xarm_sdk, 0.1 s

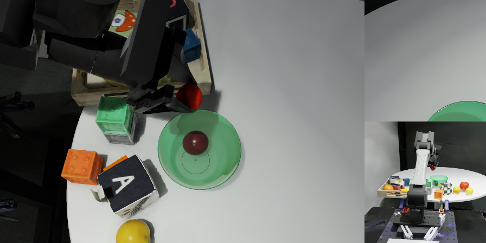R 664 -23 179, 87 -15 -47, -27 -94 -22, 41. Camera 645 -240 543, 2 43 -90, 100 -7 -1
arm.set_servo_cartesian([663.9, -23.1, 179.4, -155.1, -58.9, -38.1])
arm.set_gripper_position(475)

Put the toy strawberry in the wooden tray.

arm.set_servo_cartesian([648.9, 2.2, 177.8, -157.7, -59.6, -32.2])
arm.set_gripper_position(414)
